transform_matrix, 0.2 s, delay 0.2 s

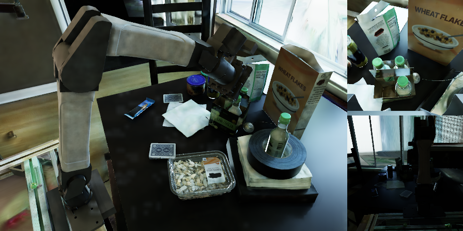R 501 0 208, 74 15 -66, 18 -98 -1, 46. Camera 56 -397 634, 39 64 -66, 84 -54 -2
matrix: 0.651 0.183 0.737 0.501 0.111 -0.983 0.146 0.000 0.751 -0.013 -0.660 0.208; gripper: 0.046

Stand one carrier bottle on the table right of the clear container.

matrix: 0.627 0.196 0.754 0.515 0.119 -0.981 0.156 0.005 0.770 -0.008 -0.638 0.195
